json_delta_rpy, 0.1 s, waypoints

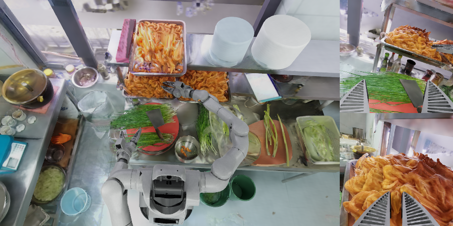R 716 58 390, 49 80 -34, 87 -44 21, 23. L 355 251 371, 93 -3 -38, 9 -95 30, 119. Camera -145 6 1602, 46 0 -89, 4 -100 2

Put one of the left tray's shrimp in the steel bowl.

{"right": {"position": {"x": 0.3, "y": -0.1, "z": -1.8}, "rotation": {"roll": -0.3, "pitch": 0.2, "yaw": -0.6}, "grip": 0.15}}
